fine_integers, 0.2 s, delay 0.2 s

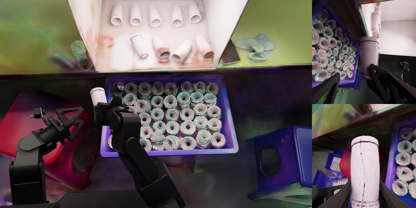R 417 -27 56, 55 56 -62, 14 -80 -59, 43. L 391 44 62, 67 -69 -27, 15 -23 96, 79. Camera 107 -176 750, 42 -5 -91, -5 -100 3
41738,-2706,5597,-23701,627,-7776,4279,39134,4351,6182,17635,6641,5737,7931

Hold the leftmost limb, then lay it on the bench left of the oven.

39989,-1572,4989,-23268,694,-7256,0,39308,4460,6270,17585,6677,5844,8020
